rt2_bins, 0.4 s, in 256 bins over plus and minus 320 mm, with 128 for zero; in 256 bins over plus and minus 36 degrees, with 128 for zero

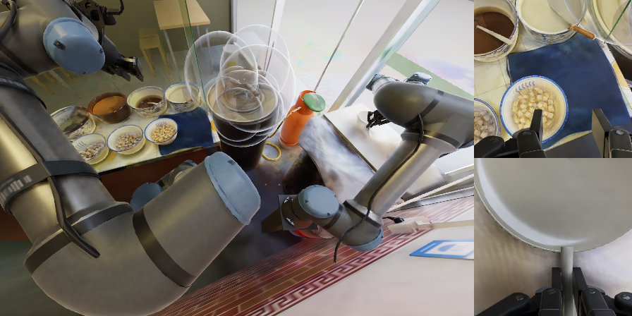R 528 -880 38, -8 4 -100, -49 -87 0, 12. L 383 361 430, 49 -2 -87, -3 -100 0, 43. Camera -134 -2 747, 50 -2 -86, 0 -100 2

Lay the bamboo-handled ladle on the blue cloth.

0 128 128 129 128 128 128 166 128 128 128 128 128 128 132
